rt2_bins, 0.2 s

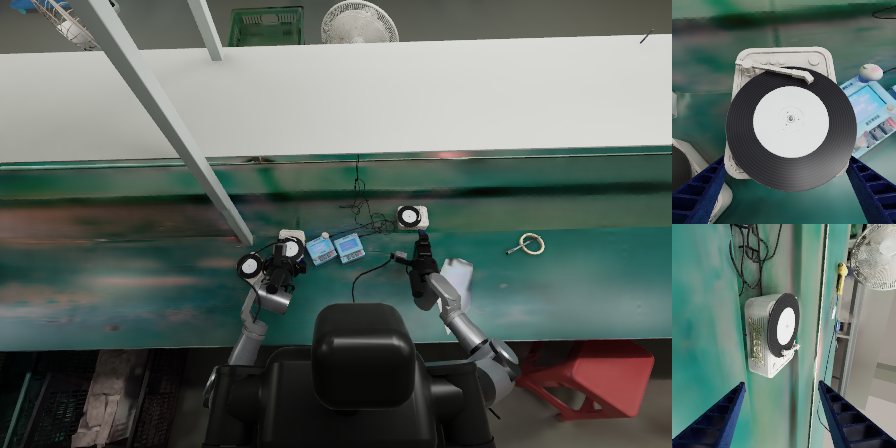R 524 -308 100, 87 0 -50, 50 0 87, 65. L 444 199 122, 72 -8 -68, -10 -99 0, 97. Camera 45 6 1254, 43 1 -90, -2 -100 -2

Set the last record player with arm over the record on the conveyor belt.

0 128 128 128 128 128 128 93 148 134 122 130 128 131 118
